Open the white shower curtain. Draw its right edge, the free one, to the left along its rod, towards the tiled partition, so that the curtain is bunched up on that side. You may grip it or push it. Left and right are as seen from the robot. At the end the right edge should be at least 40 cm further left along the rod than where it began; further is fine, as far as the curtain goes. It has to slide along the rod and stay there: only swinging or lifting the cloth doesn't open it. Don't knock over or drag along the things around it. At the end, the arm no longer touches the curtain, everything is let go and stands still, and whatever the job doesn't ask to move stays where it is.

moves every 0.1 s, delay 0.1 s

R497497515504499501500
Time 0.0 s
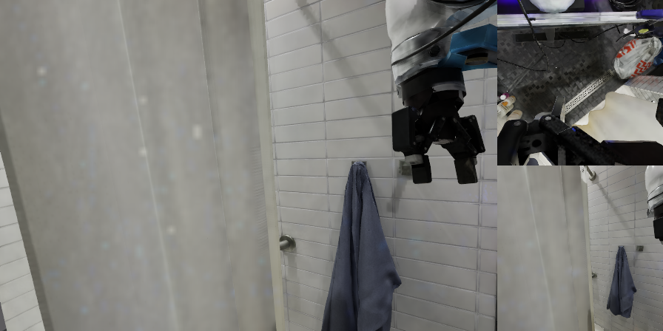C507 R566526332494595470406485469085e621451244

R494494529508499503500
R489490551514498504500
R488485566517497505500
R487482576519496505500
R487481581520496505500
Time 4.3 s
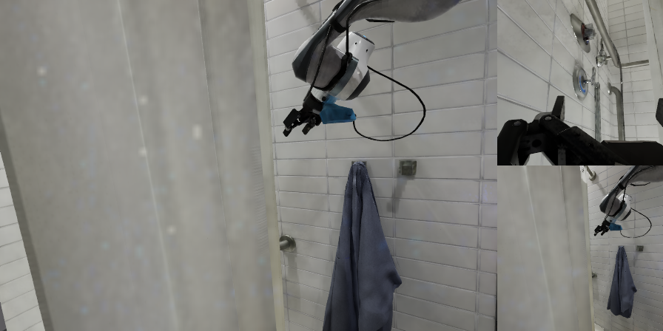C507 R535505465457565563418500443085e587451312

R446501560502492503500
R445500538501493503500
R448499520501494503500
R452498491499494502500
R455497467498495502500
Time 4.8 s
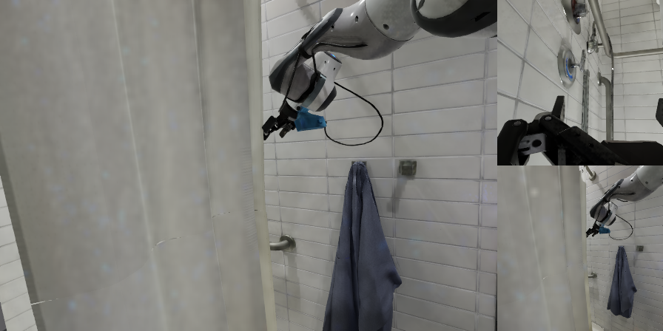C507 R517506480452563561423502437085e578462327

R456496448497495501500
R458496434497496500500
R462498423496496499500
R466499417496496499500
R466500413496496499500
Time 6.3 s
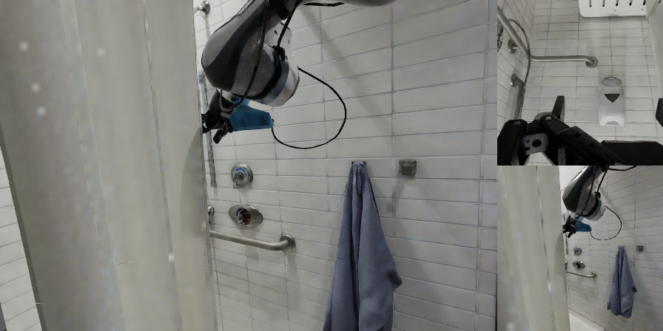C507 R463505413441566547438501421084e578448300

R468501420497496499500
R470501424498496499500
R472501428498496499500
R480500441498497499500
R487500452
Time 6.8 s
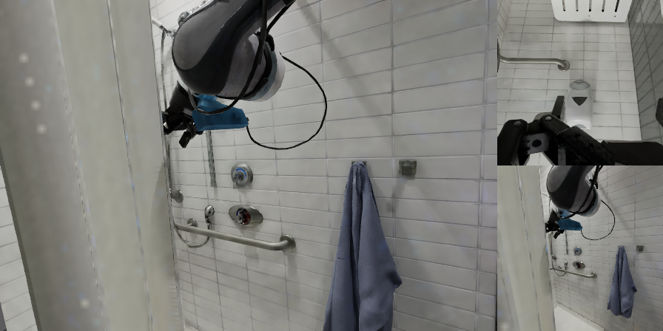C507 R446505386439568541445501417084e578447295

R498500469
R506501482
R510501489
R512501492
R511501492
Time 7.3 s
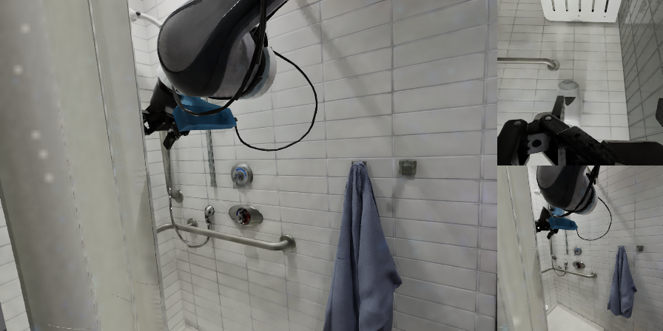C507 R442505380438568540445500416084e578447294

R511501492
R511501492
R509501494
R506500496
R503500499
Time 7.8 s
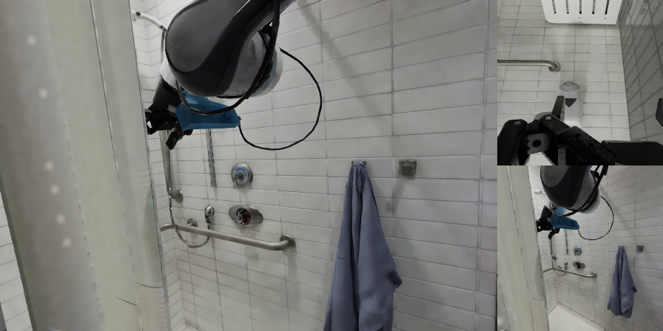C507 R445505378439568540445500417084e580446293

hold
R498501502
R498500502
R498500502
R498500502
R497500502
R497499502
R497499502
R497499502
R497499502
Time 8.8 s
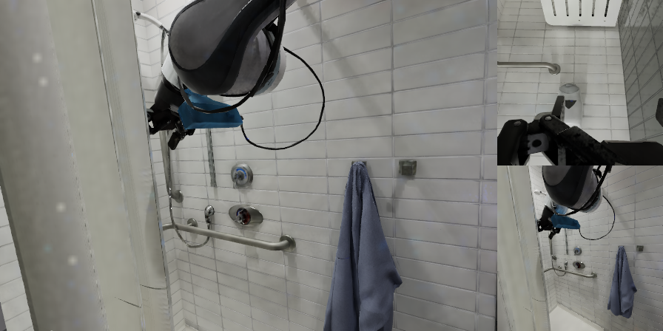C507 R446505377439569540445500417084e581445292

R497500502
R498501502
R498501502
R498501502
R499501501
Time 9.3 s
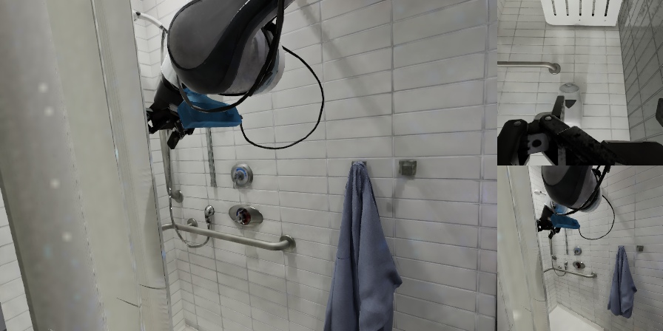C507 R445504378439569540445500417084e581446293

hold
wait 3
R513498498
R525497495500500499500
R543495490
R560494484499499498500
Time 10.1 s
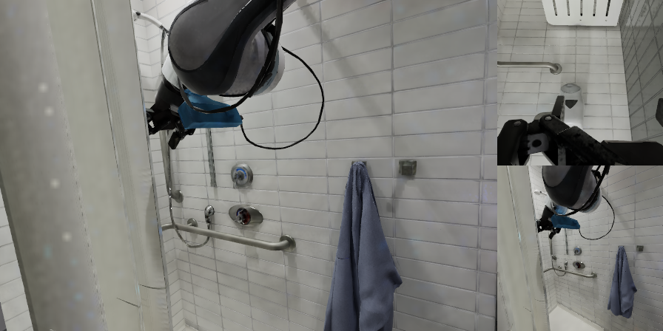C507 R446504379440569541444500417084e582445292

R573494479499499497500
R581494475499498497500
R581495474498498497500
R579497473498498497500
R568500475498498498500
